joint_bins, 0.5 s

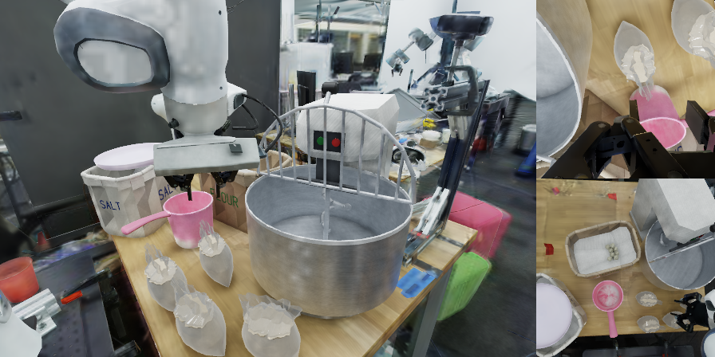R joints 12 -26 -33 -152 13 127 -95, 386 -59 282, 10 38 -92, -93 37 6, 48. Camera 218 -506 508, 54 74 -40, 80 -60 -4

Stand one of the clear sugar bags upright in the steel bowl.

131 122 119 105 126 134 94 139
